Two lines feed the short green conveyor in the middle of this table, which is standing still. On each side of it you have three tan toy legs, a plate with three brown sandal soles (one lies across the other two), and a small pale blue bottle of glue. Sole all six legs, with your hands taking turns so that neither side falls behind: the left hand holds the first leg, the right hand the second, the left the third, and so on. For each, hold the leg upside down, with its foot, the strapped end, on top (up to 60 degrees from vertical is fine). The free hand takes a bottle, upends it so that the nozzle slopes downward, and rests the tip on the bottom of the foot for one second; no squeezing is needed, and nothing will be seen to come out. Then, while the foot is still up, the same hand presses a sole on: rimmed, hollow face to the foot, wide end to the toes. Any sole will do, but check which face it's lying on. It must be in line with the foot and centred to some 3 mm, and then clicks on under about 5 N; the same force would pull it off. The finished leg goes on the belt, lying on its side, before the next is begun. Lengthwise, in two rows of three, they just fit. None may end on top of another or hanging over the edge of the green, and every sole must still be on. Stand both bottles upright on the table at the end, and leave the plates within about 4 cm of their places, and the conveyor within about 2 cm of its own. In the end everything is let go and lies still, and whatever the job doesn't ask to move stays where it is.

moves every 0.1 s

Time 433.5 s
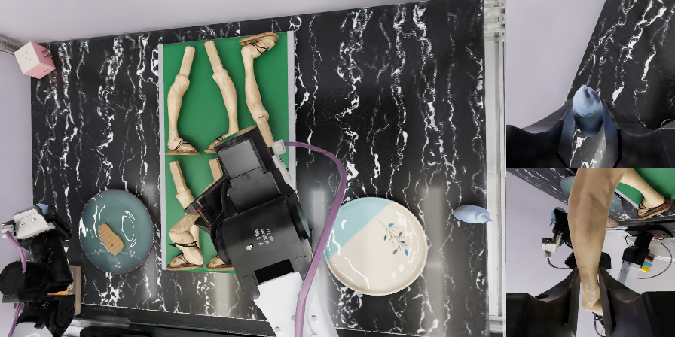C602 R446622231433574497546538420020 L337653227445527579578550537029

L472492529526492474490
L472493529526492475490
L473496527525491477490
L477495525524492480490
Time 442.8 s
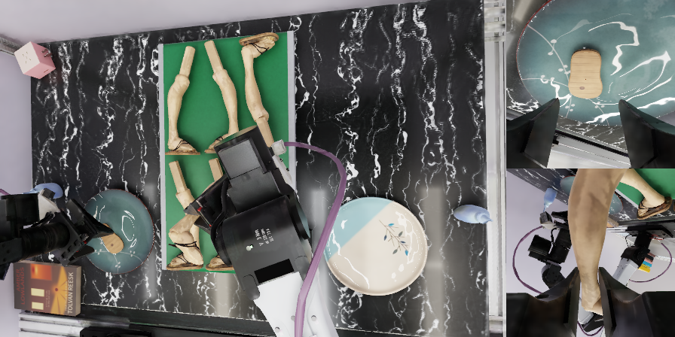C602 R446622231433574497546538420020 L367665207498600498574503567066

L495522495497500500500
L495519494
L495517494
L495517492
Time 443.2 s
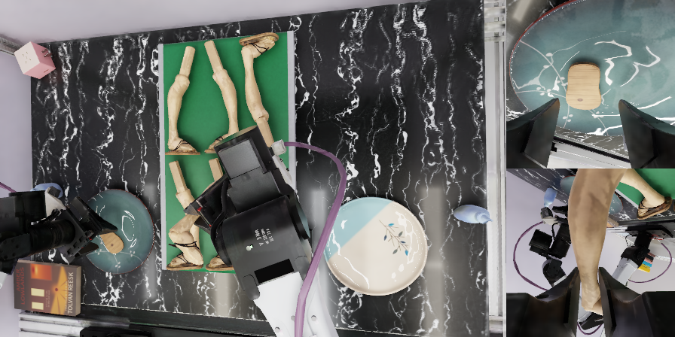C602 R446622231433574497546538420020 L367669207498600498574503568066

L496517491
L496516491
L496513491
L496510491
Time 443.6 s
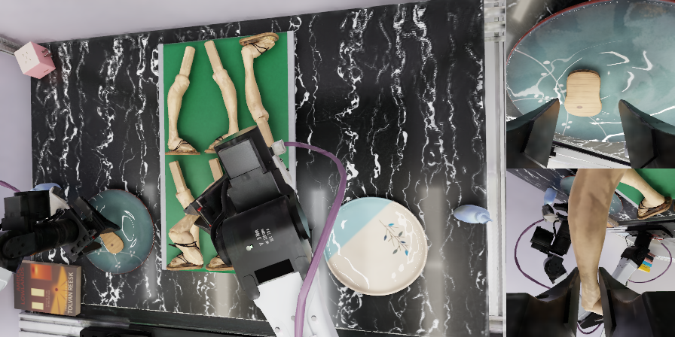C602 R446622231433574497546538420020 L367671207498600498573503568066

L496509491
L497508490497500500500
L497507491497500500500
L498504495
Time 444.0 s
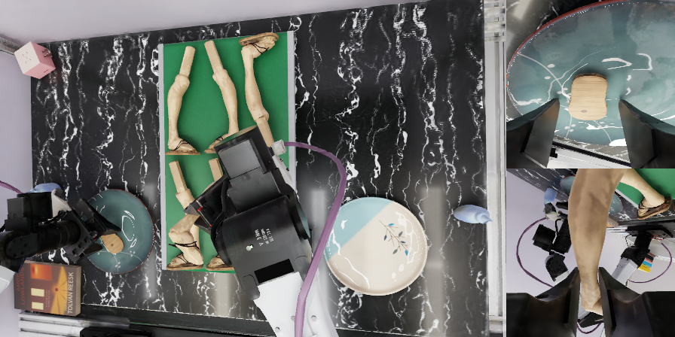C602 R446622231433574497546538420020 L366673206498600496573504568066

L499501498
hold
hold
hold
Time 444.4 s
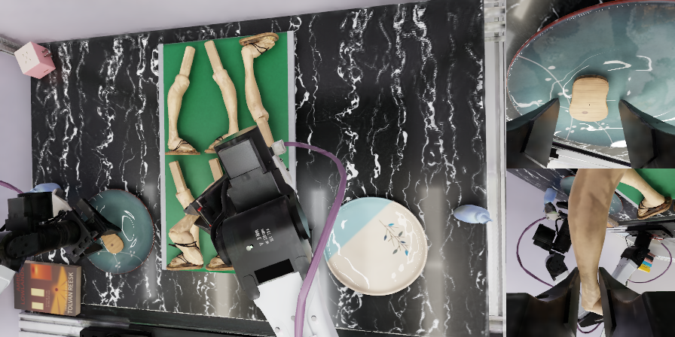C602 R446622231433574497546538420020 L366674206498600496574504568066

hold
hold
L500500500500500501460
L500500500500500501460
L500500500500500501460
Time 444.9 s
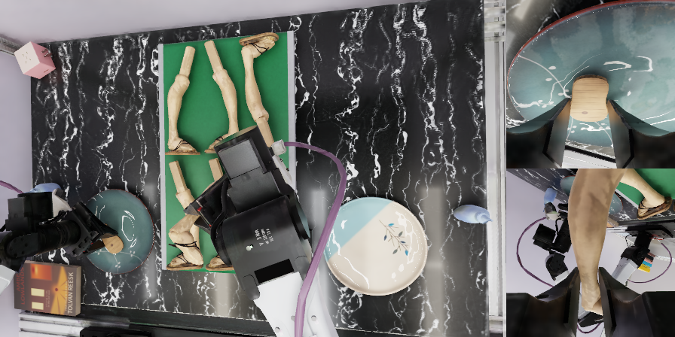C602 R446622231433574497546538420020 L366674206498600496574504568042

L500500500500500500460
L499500500500500500460
L499500500500500500460
L500488500
L500476500
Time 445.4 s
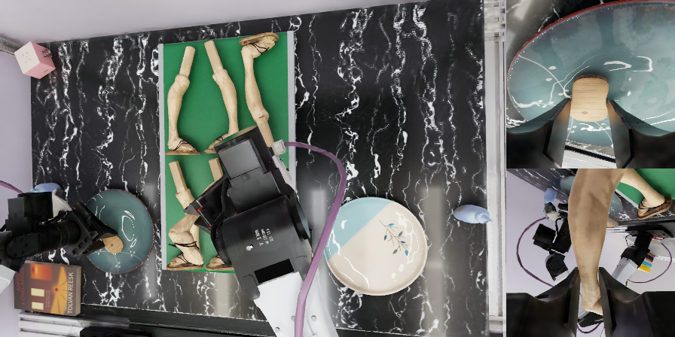C602 R446622231433574497546538420020 L366674205498600495574505568042

L506456500503501499490
L512438504508502497490
L526426506514503495490
L540425504516503492490
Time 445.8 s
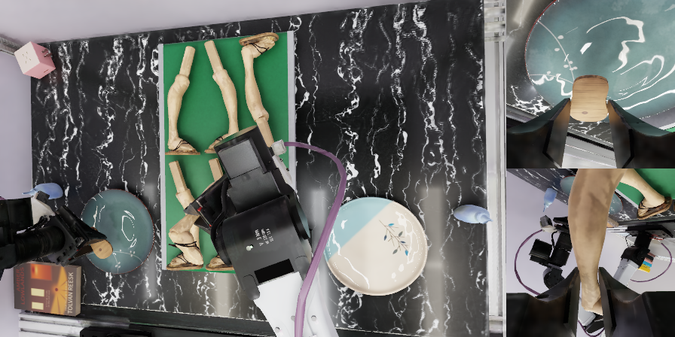C602 R446622231433574497546538420020 L367660206497600503575500567042

L555432500516504490490
L561438499515504488490
L563441500515503488490
L564440502516502487490
